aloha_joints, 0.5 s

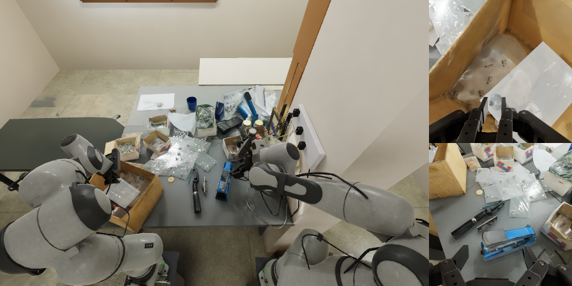R joints 55 -34 -35 -160 14 159 -52, 415 -82 279, 29 53 -79, 87 -50 -1, 88. L joints 11 -14 24 -147 -4 132 108, 359 528 189, 5 -17 -98, -94 -33 1, 25. Camera -127 -9 1127, 63 3 -77, 6 -100 0
[0.194, -0.245, 0.427, -2.562, -0.078, 2.297, 1.886, 0.28, 0.967, -0.595, -0.618, -2.789, 0.238, 2.779, -0.911, 1.00]

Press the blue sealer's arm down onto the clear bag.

[0.179, -0.180, 0.439, -2.584, -0.126, 2.383, 1.931, 0.00, 0.967, -0.595, -0.618, -2.789, 0.238, 2.779, -0.911, 1.00]
